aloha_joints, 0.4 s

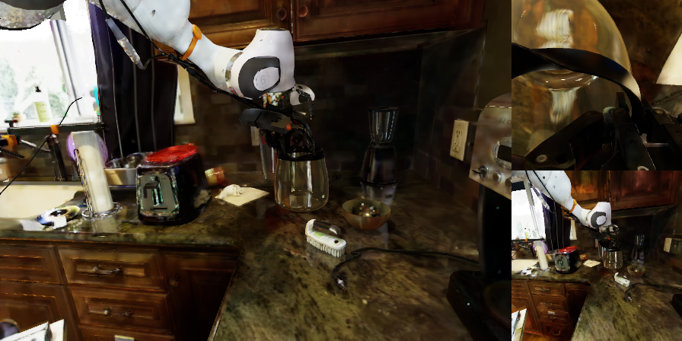R joints 9 21 5 -97 13 136 -14, 707 214 187, 25 27 -93, -36 92 17, 11. Camera 232 -404 369, 50 82 -27, 84 -54 -6
[0.166, 0.366, 0.090, -1.685, 0.232, 2.371, -0.252, 0.13]

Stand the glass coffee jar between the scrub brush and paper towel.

[0.168, 0.468, 0.102, -1.658, 0.239, 2.454, -0.286, 0.00]
